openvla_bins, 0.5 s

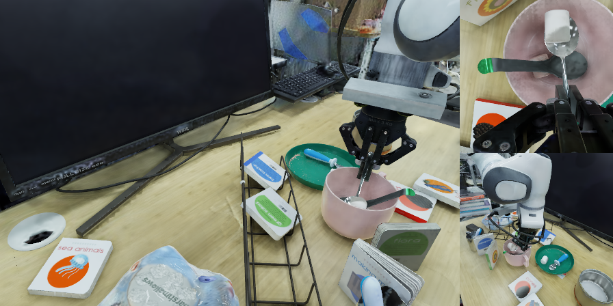R 256 37 580, -11 91 40, -85 -29 44, 9. Camera 432, 3 -84 -54

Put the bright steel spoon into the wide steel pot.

129 98 110 120 126 132 0
